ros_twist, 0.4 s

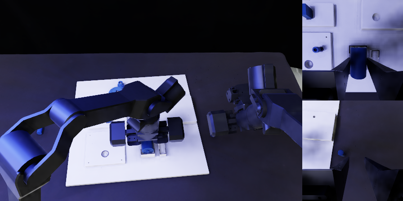R 331 -238 85, 49 8 -87, 16 -99 0, 31. L 303 5 45, 25 2 -97, 7 -100 0, 30. Camera -120 -2 713, 65 -1 -76, -1 -100 0

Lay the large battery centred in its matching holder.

right_twist: {linear: {x: 0.000, y: 0.000, z: 0.000}, angular: {x: 0.00, y: 0.00, z: 0.00}}
right_gripper: {position: 0.031}
left_twist: {linear: {x: -0.001, y: -0.001, z: -0.015}, angular: {x: 0.00, y: 0.00, z: 0.00}}
left_gripper: {position: 0.025}
